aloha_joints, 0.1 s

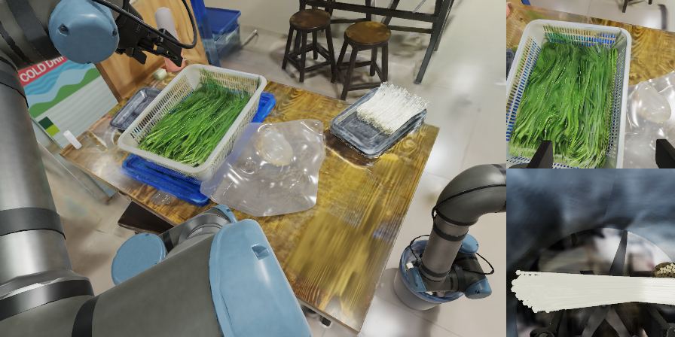R joints -73 -191 -93 10 98 -110, 421 -343 148, -10 14 -99, 80 60 0, 69. L joints -45 -53 -111 -85 72 41, 371 434 1126, 48 0 -88, 0 -100 0, 88. Camera -112 13 1472, 55 30 -78, 31 -94 -15
[-0.785, -0.922, -1.938, -1.485, 1.252, 0.720, 1.00, -1.274, -3.331, -1.616, 0.173, 1.708, -1.926, 0.79]

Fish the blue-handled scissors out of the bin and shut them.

[-0.785, -0.922, -1.938, -1.485, 1.252, 0.720, 1.00, -1.272, -3.331, -1.617, 0.170, 1.708, -1.924, 0.32]
